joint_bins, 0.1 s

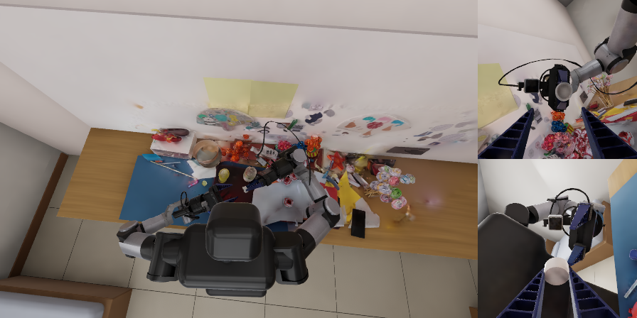R joints -45 -52 32 -81 -149 95 -118, 262 -68 299, -46 89 1, 41 22 -88, 31. L joints -11 56 -53 -117 16 -44 99, 249 -5 281, 25 -87 42, -80 -43 -41, 64. Camera 66 -43 1244, 34 2 -94, 2 -100 -1

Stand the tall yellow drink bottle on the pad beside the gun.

120 121 133 117 132 117 126 0 138 135 133 127 138 133 124 255
